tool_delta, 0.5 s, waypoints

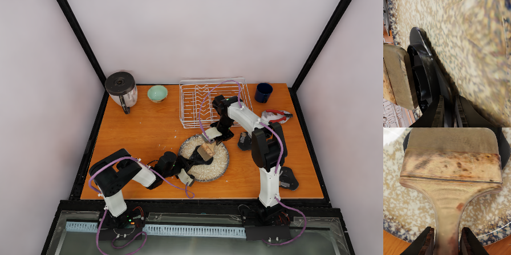R 103 884 484, -21 96 -18, -56 3 83, 18. L -19 948 401, 72 52 46, -43 85 -29, 8. Camera 967, -2 84 54, 100 2 0

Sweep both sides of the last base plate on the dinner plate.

R490500511499502504482 L499495500501500500497
